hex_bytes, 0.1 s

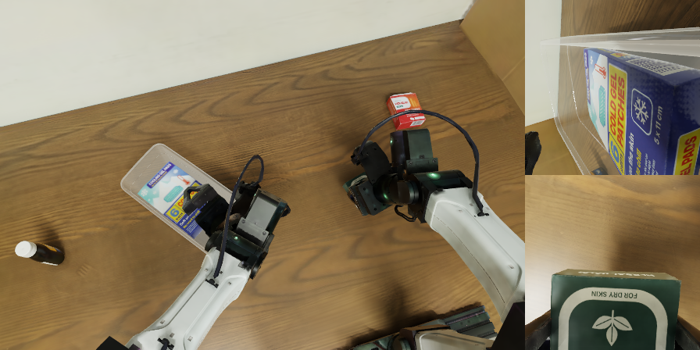R 224 698 244, -19 93 32, 87 0 50, 61. L -125 678 199, -59 55 60, 41 84 -37, 94. Camera 776, 0 93 37, 100 0 0

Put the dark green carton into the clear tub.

8527867C380F8107D8C9E81C7E57A67C181C7EE00E
